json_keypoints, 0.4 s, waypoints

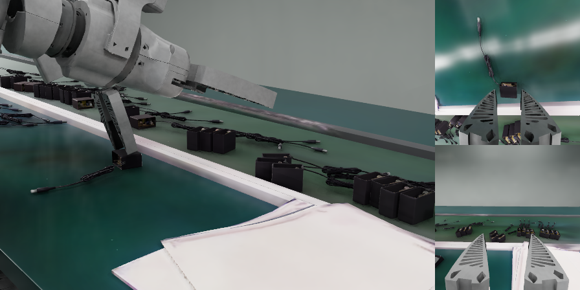R 342 -248 184, 93 3 -36, 3 -100 0, 119. L 361 79 42, 22 -20 -95, 21 97 -16, 67. Camera -120 -776 303, 61 74 -26, 77 -64 0
{"right": {"points": [230.2, -250.7, 227.2, 340.2, -178.2, 184.2, 343.9, -316.9, 183.7]}, "left": {"points": [334.8, 102.9, 157.0, 370.2, 120.4, 35.7, 352.2, 36.9, 49.2]}}

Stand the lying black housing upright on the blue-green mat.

{"left": {"points": [286.3, 110.2, 142.5, 356.1, 123.0, 36.4, 335.6, 39.0, 48.7]}}
